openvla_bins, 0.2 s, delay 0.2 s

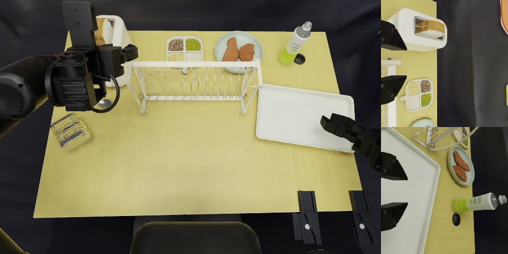R 464 -26 790, -35 -48 81, 94 -19 29, 39. L -183 -202 617, 0 -46 89, 100 1 1, 43. Camera 870, 1 -32 -95

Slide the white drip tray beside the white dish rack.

147 136 135 111 138 137 94 129 122 129 104 129 128 104
